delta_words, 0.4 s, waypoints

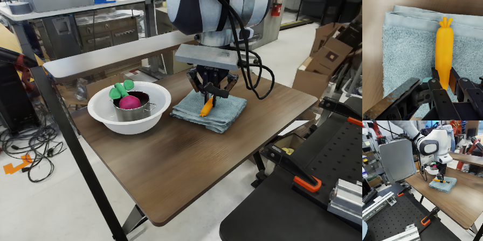R 78 337 547, 0 100 1, -92 0 38, 18. Camera 374, -1 59 81, 100 1 0

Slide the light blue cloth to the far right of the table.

R left 2 down 4 away 3 tipnear 1 cw 1 close 18
